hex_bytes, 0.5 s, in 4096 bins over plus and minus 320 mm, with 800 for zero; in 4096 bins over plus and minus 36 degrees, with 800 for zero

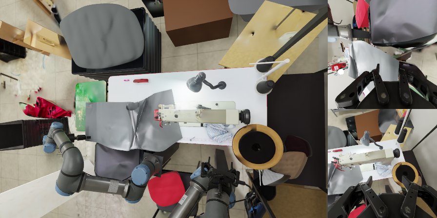R 25 761 -223, 7 88 47, 99 0 -16, 87. L -1030 1154 -231, 71 70 0, -70 71 0, 49. Camera 1175, -29 96 1, 96 29 0

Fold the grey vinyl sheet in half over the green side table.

80080080080080080000377079D7E06F5800801948
